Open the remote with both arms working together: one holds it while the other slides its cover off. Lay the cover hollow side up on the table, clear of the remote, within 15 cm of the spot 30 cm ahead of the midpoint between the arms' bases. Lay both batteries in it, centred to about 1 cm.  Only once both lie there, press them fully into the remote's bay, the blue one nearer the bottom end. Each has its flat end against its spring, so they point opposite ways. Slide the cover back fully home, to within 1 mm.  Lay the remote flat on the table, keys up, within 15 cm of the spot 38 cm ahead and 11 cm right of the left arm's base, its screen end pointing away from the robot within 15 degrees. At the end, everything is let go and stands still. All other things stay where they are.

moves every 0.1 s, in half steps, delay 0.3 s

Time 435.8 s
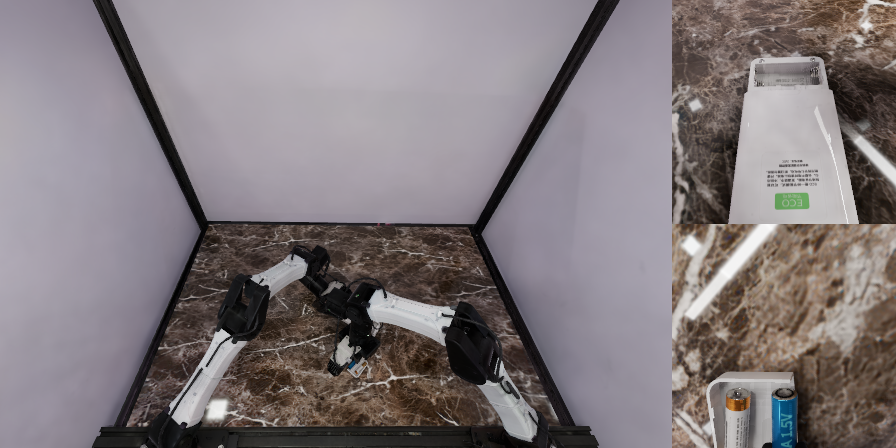C546 R522719317495596474430516570009 L516719355573552455446502416055

R569448608549478507493
R577456625554474504493
R576458626557472501493
R555470602550474502493
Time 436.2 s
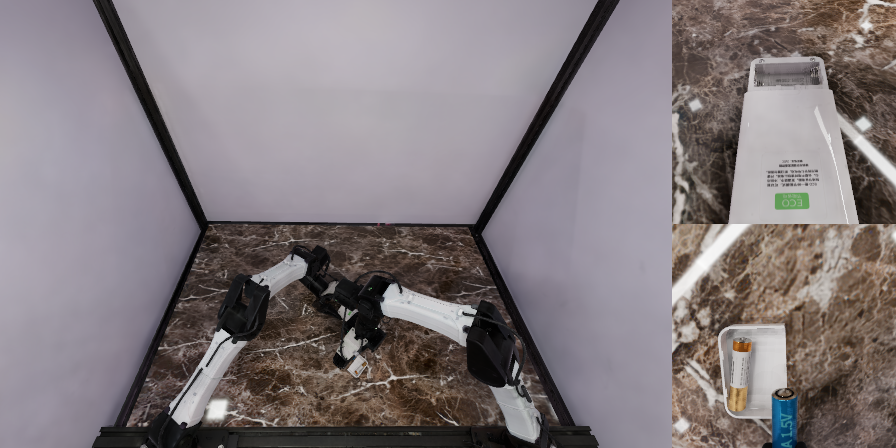C546 R527712325491598485426503567009 L516719355573552455446502416055

R536480578541478501493
R515486552531486504493
R502486534524490504493
R496476524518496506493
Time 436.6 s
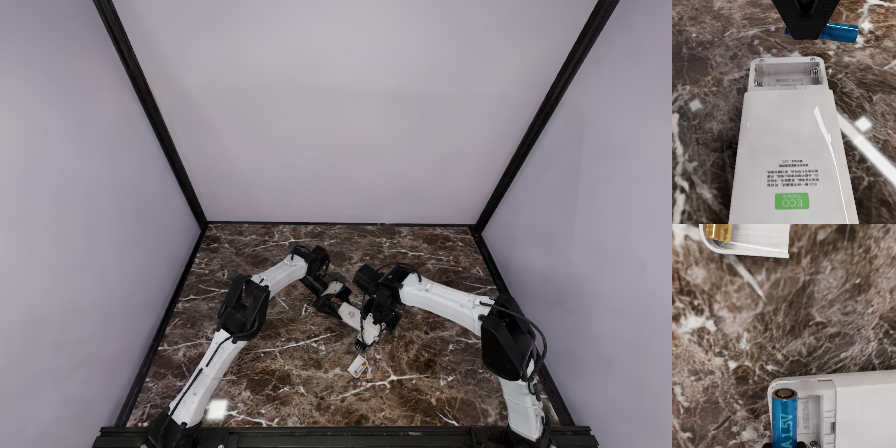C546 R538713339493600500420495559009 L516719355573552455446502416055

R495468519516498508493
R495464514513500507493
R499464511512500506493
R499462511511500504493
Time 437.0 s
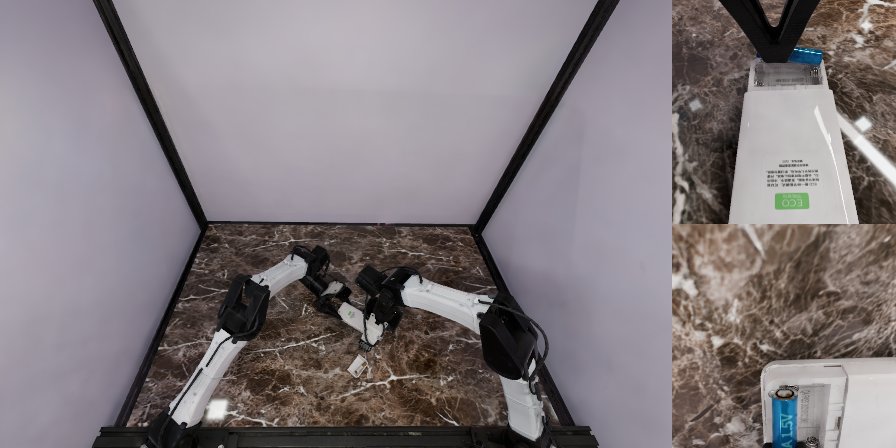C546 R539716342493600506416491554009 L516719355573552455446502416055

R499460511511500504493
R499462508509500505493
R498468507508500504493
R500482503
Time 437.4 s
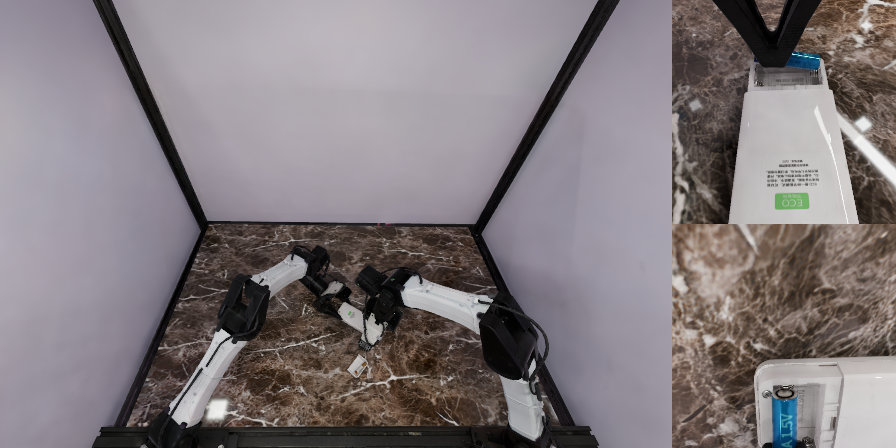C546 R539716343493599507416490554009 L516719355573552455446502416055

hold
R502510499
R502510499
R500510497
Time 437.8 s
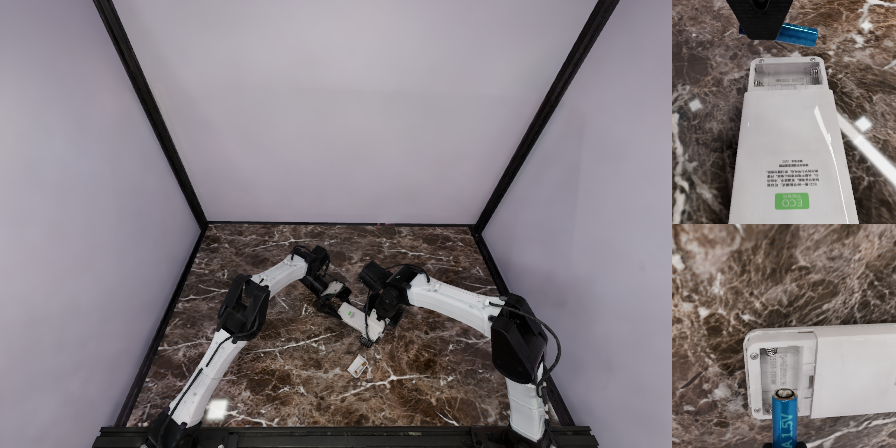C546 R539710344490599512417485553009 L516719355573552455446502416055

R500510497
R500510497
R500510497
R500508497
R500508497
R500508497
R501514502
R501518504500498497493
R502520509
R502512509
R501510507
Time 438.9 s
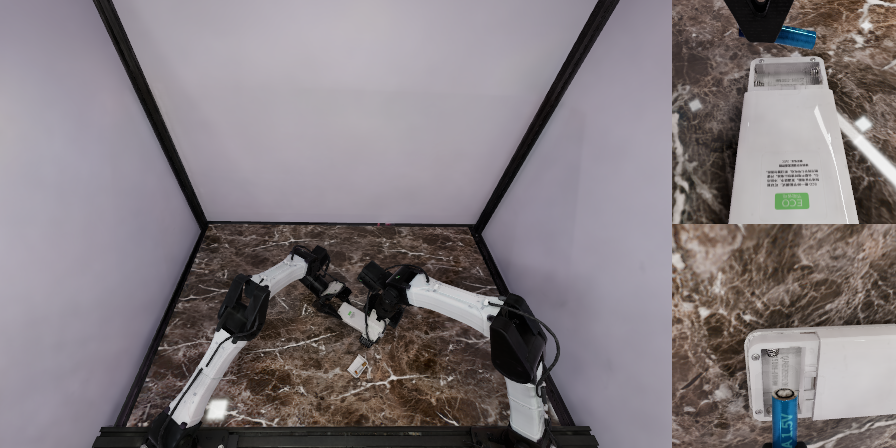C546 R539711344491599511416486553009 L516719355573552455446502416055

R501510504
R501508504
R504506505
R502502506
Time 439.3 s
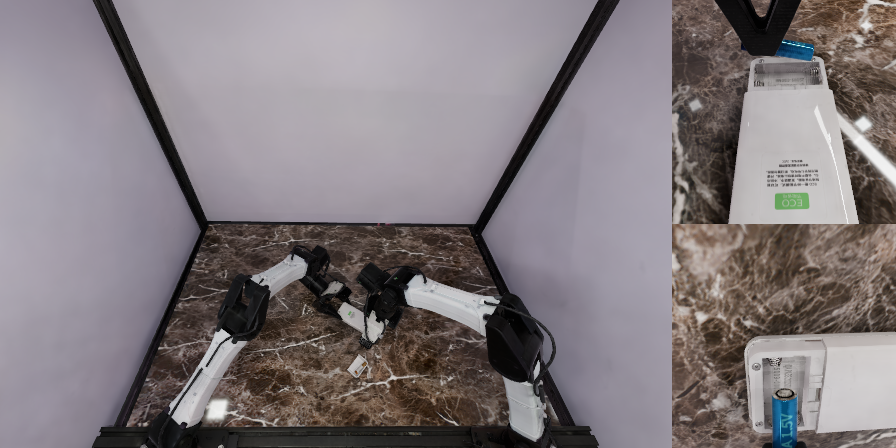C546 R539713344492599511416487553009 L516719355573552455446502416055

R502502506
R501502504
R501502504
R501502504
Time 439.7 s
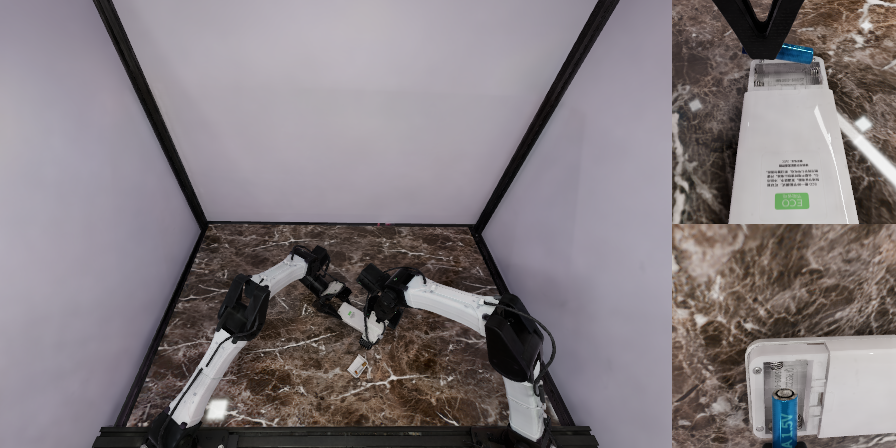C546 R539714344492599511416487552009 L516719355573552455446502416055

hold
hold
hold
hold
R503500500
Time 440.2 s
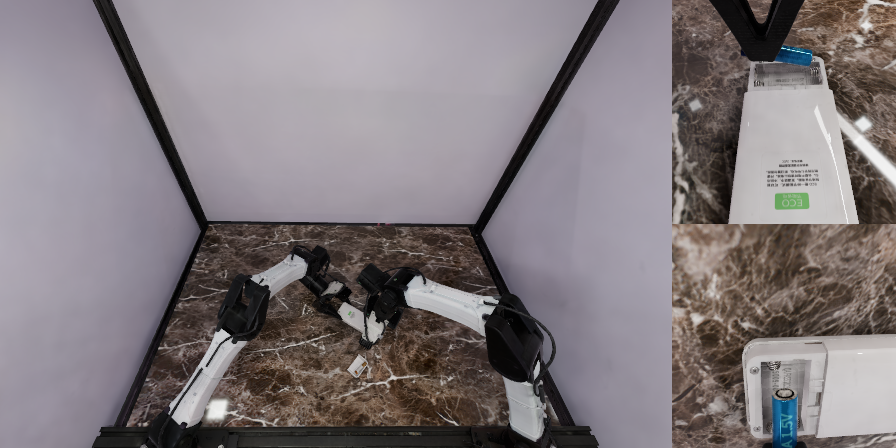C546 R539714345491599512416486552009 L516719355573552455446502416055

R504502502
R506506501498500497493
R506510501
R504514499496500495493
R504512499
R504510499
R503508500498502497493
R503502500
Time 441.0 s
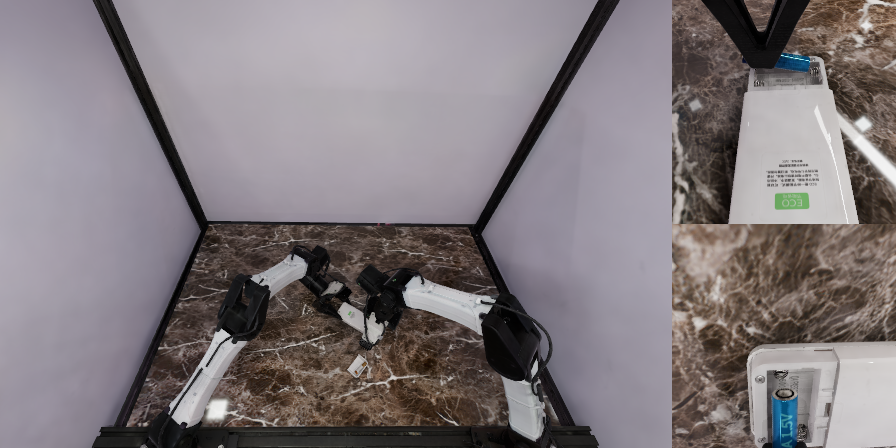C546 R540716344493599511415488552009 L516719355573552455446502416055

R501500502
R501494502
R501494502
R501494502
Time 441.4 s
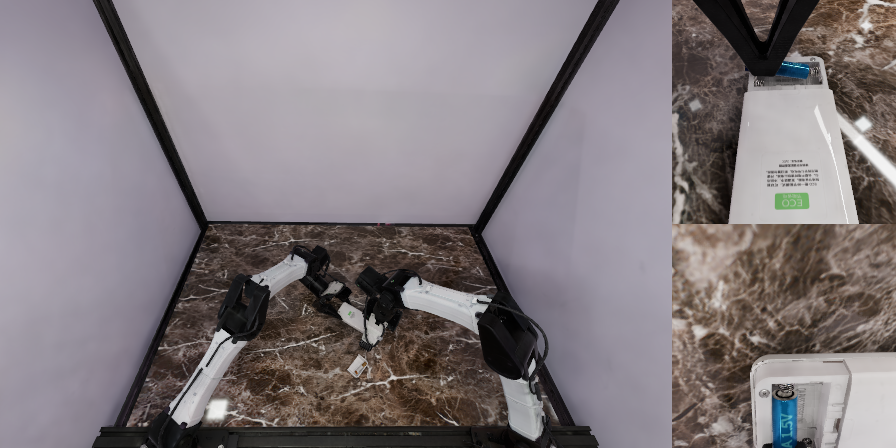C546 R540718344494599510415490552009 L516719355573552455446502416055

R500494503
R500494503
R500494503
R500494503
R500494503
R500494503
R500494503
R498494501
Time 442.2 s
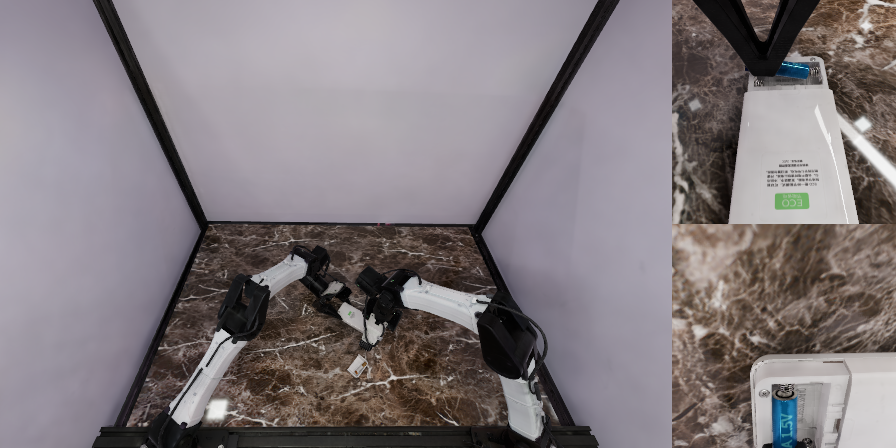C546 R540718344494599510415490552008 L516719354573552455446502416055

R498496501
R497496500
R497496500
R497496500
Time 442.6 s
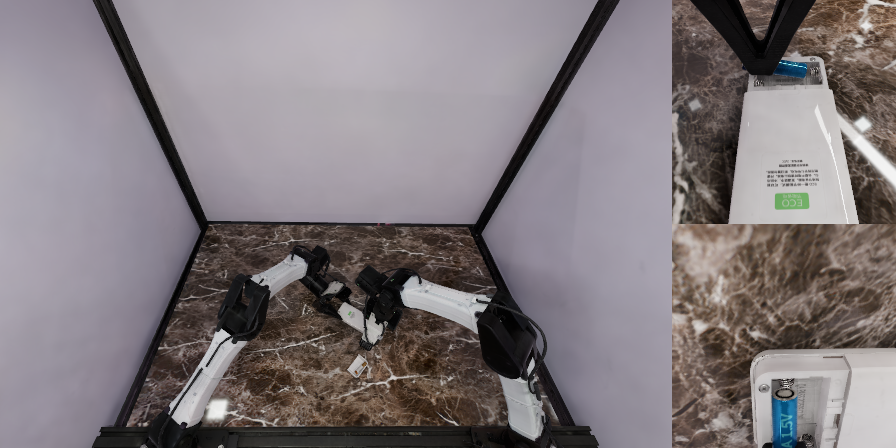C546 R540718345495599510415491553008 L516719354573552455446502416055

R497498500
R497498500
hold
R497498500
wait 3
R498496501501498502514
R498494501502498503506
R495480504505498506505
R495466504506498508500
R494454505507498509500
R493444508511498511500
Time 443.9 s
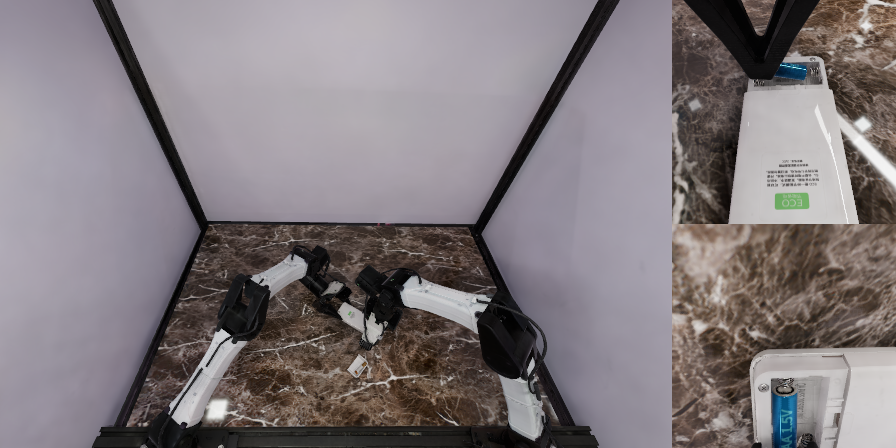C546 R540718345495599510416490553016 L516719354573552455446502416055

R498458507481498518500
R505476506449496525500
R509496505425494528500
R517524489410490527500
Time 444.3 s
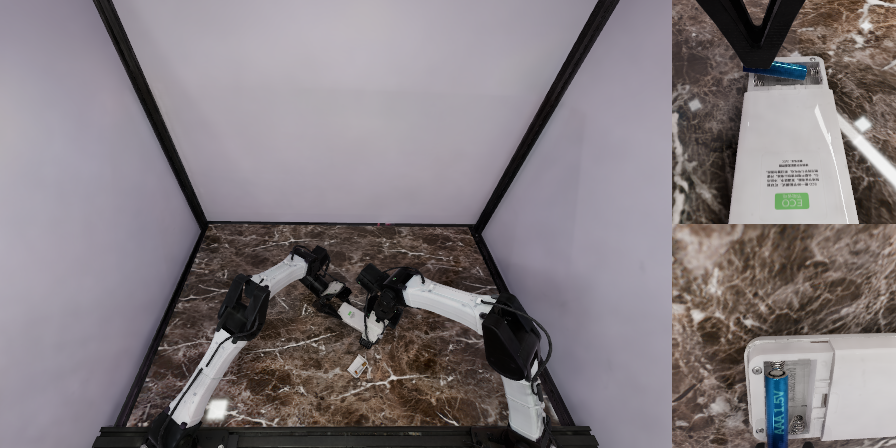C546 R539713345491599512416486553015 L516719354573552455446502416055

R514536456424486516500
R505522438445486510500
R494500434466486509500
R487488451479490509500
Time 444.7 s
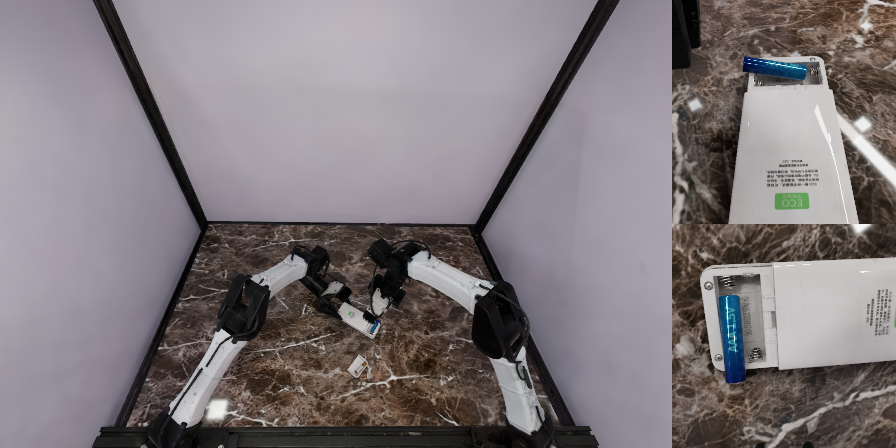C546 R541712355479597490420489558015 L516719354573552455446502416055

R486490465486492508500
R486490473489492509500
R488492479492494506500
R492496486495496504500
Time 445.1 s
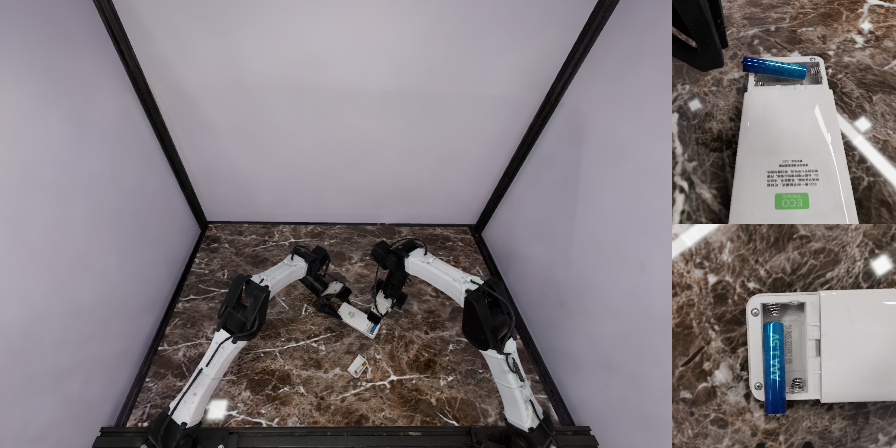C546 R543714350478594474418497557015 L516719354573552455446502416055

R495498494
hold
hold
hold
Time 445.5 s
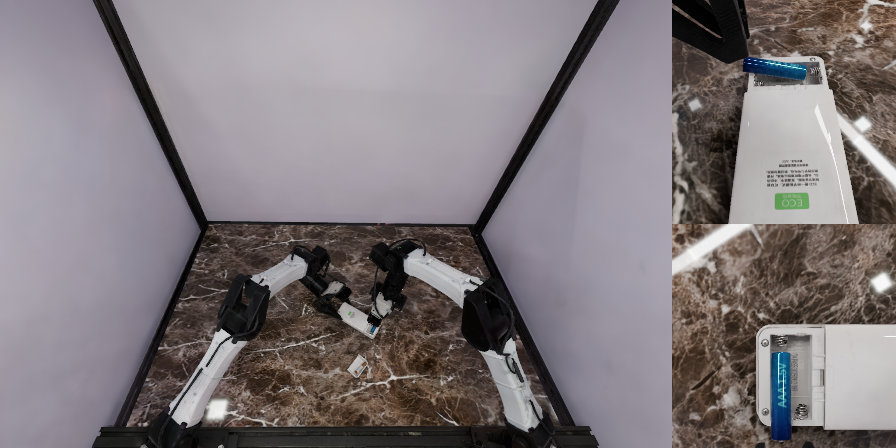C546 R541713347476592469417497555015 L516719354573552455446502416055

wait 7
R501508502499500498493
R501514502499498498493
R503524500495498497500
R505534496493500495500
R506538495492500493500
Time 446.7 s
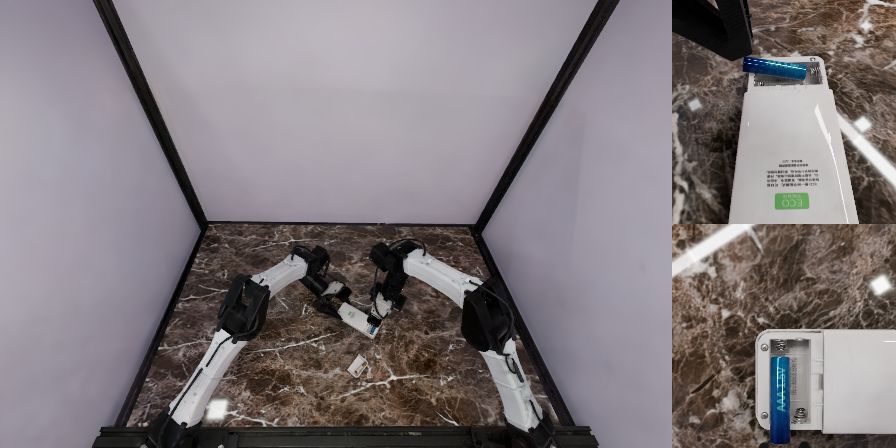C546 R541713346476592469416496555009 L516719354573552455446502416055

R508534491492500493500
R505528491493500495500
R503524488
R500524484498500497500
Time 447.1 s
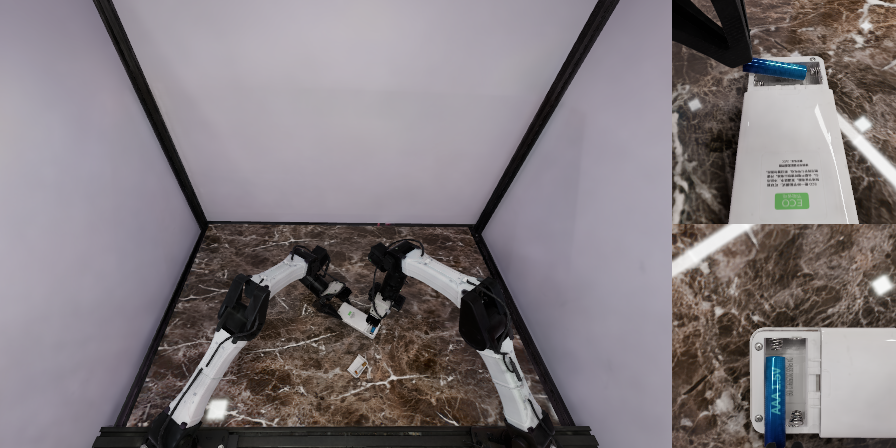C546 R540715347476592469416497555006 L516719354573552455446502416055

R498526481
R497528480
R496520478499500498500
R496520478
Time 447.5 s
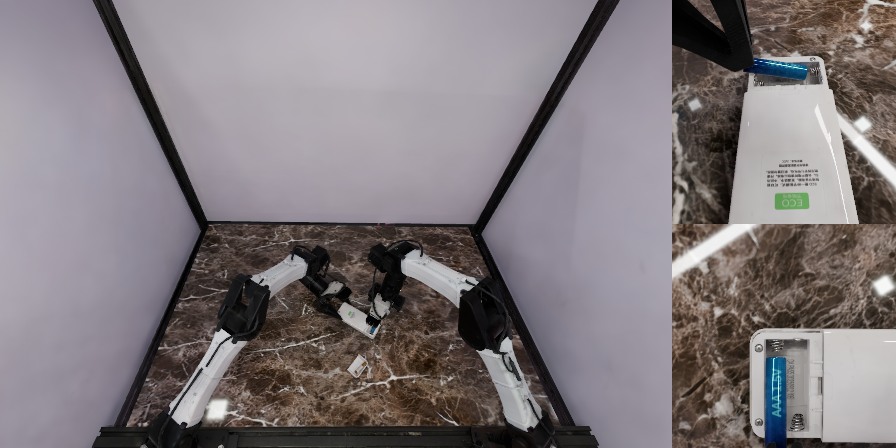C546 R540716346477592468416498554006 L516719354573552455446502416055

R496516478
R495512481
R495512481
R495512481499500498495
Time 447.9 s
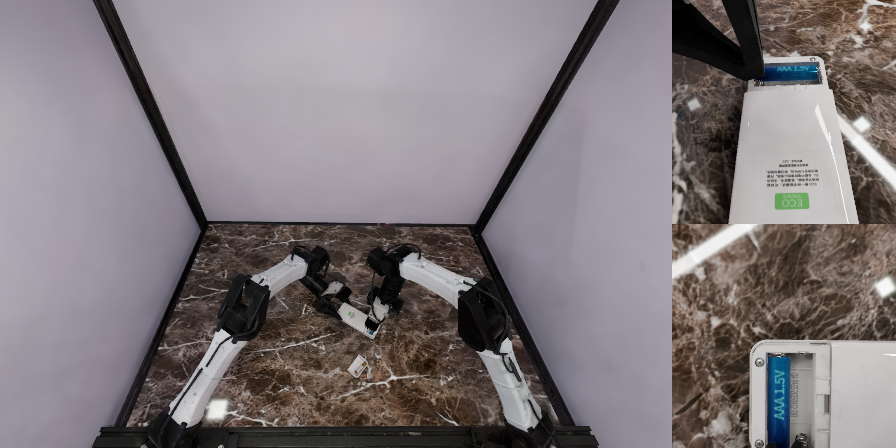C546 R540718345477592468416498554006 L516719354572552454446501416055

R497512480499500498495
R495512481
R496512482
R496512482
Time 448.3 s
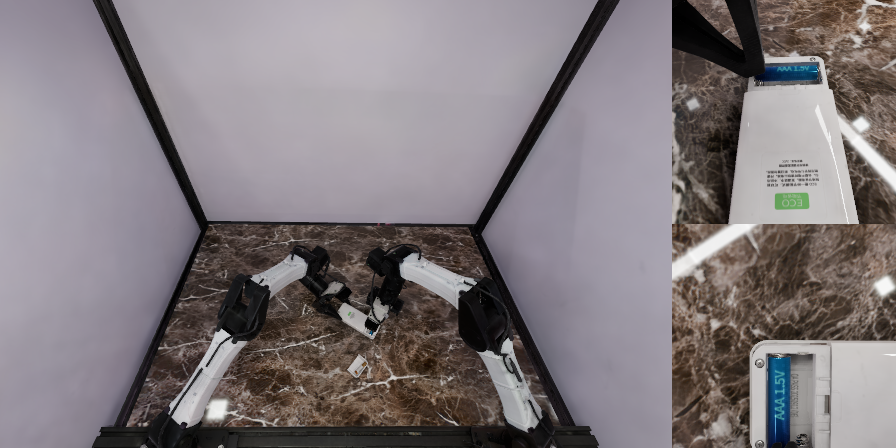C546 R540718345477592468416497555001 L516719354572552454446501416055

R496512482
R496512482
R498512484
R499512486
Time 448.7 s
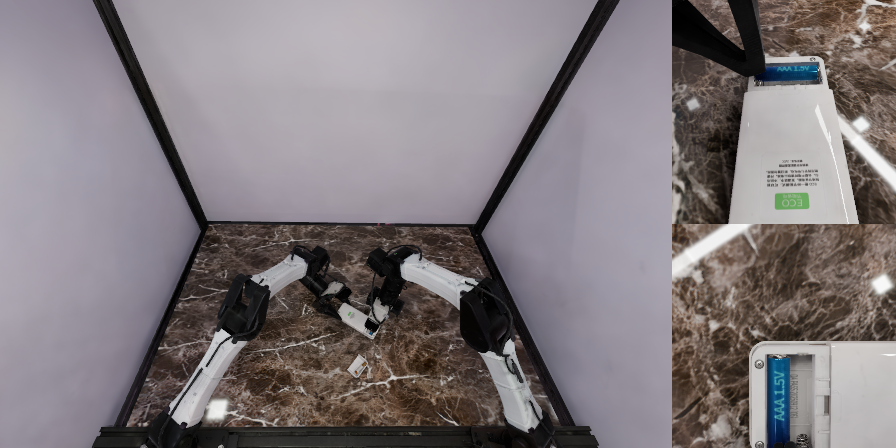C546 R540718345476592470417496555000 L516719354572552454446501416055

R500512487
R500512487
R500512487
R500512487
R500512487
R500512487
R500512487
R500512487
R500512487
R499500496498498501500
R498488504502500503500
R497470505507500505500
R495452509511500507500
R494436512514500512500
R496422518515502513500
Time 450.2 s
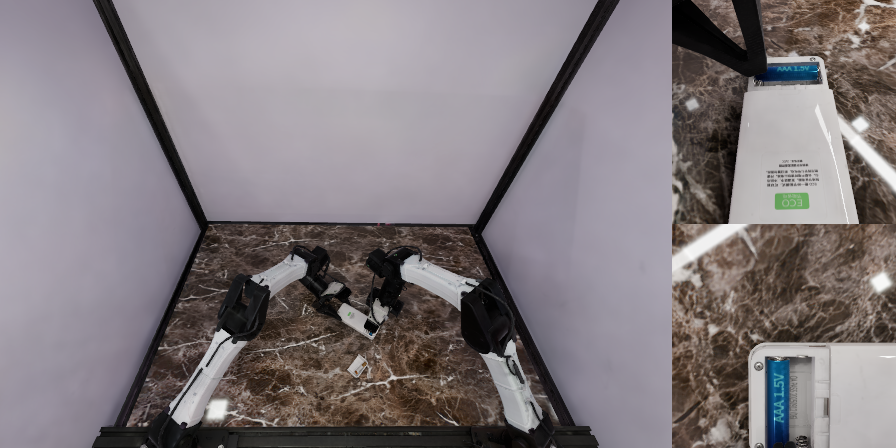C546 R539718344476593471416496555000 L516719354572552454446501416055

R507432512511520504515 L494500492
R514448502503536495515 L493500491495500504490
R524470479491566479513 L493500491495500504490
R529482462484588467500 L493500491495500504490
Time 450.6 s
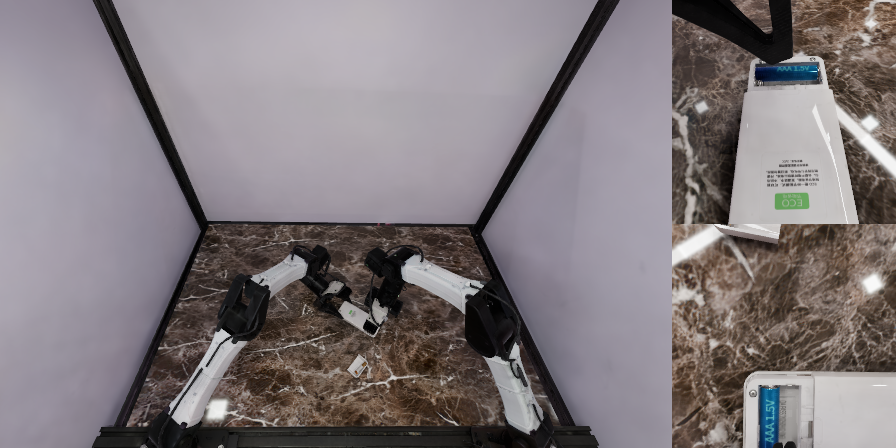C546 R537713343474593474416492553001 L517719356574551456446505416055

R534486453484614454500 L492500493
R536482449487632447500 L493498495
R531480455491646443500 L493498495
R526480462497654441500 L495498497
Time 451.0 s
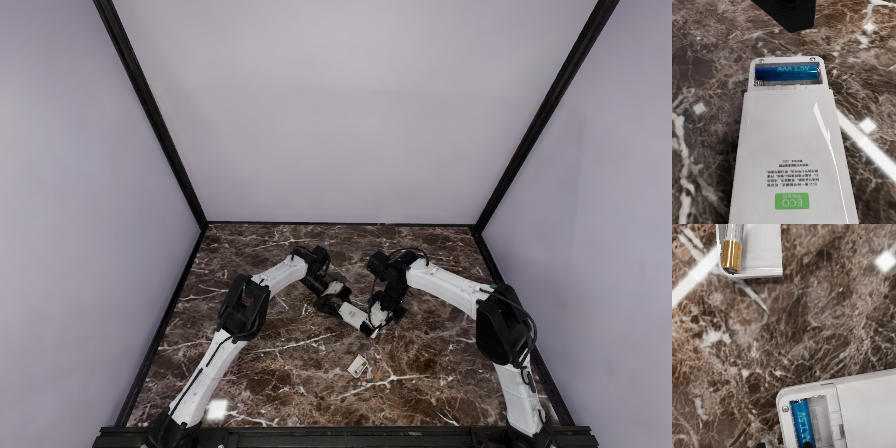C546 R539711336478594473432505573014 L517719355574550455446504416055

R516484475503660442500 L496498498
R511488481507662441500 L497498500
R507490487514664443500
R506488488520666444500
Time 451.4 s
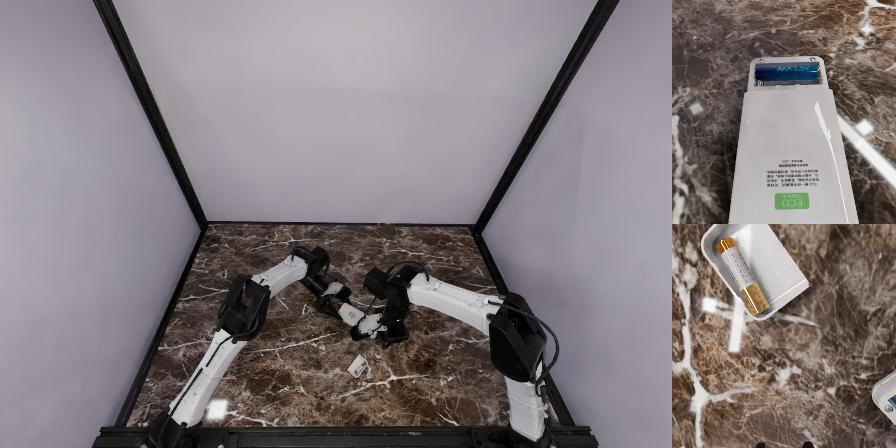C546 R541710323490596475490524597014 L517719354574550454446502416055

R503488488526666446500 L500496503
R498488491531668448500 L500496503
R484488500539668452500 L500496503
R469488509544670455500 L501496504
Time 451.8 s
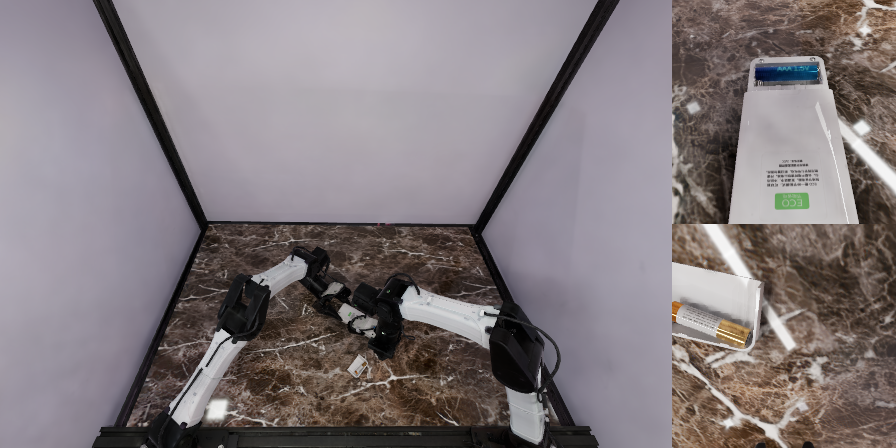C546 R539711316501598481560514579014 L516719354573550454446501416055

R451494518550672461500 L501498504
R445496520554672462500 L502498503
R450502524557662468500 L502498503
R457504526557650473500 L502498503
